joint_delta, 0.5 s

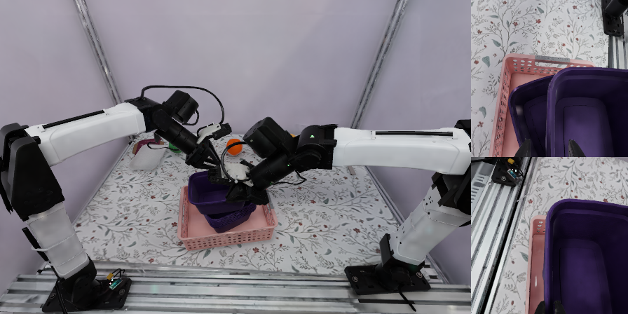R joints 67 90 78 -36 -14 -28, 129 16 216, 5 70 -71, 98 11 17, 5. L joints -40 100 93 -53 37 29, 251 49 226, -8 -71 -70, -98 -9 19, 28. Camera -225 11 638, 78 -3 -63, -5 -100 -2

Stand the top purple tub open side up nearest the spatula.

R461405412505571569495 L526489557415511530501
